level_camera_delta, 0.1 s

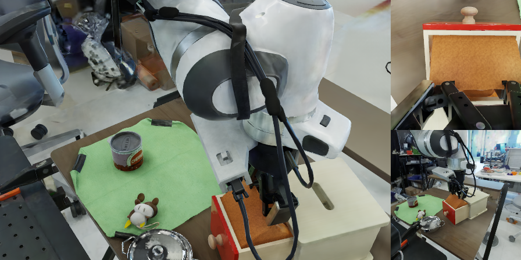R 102 509 415, -2 100 -1, -27 0 96, 52. Camera 614, 0 64 77, 100 0 0

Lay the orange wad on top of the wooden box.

R512500502495501521460
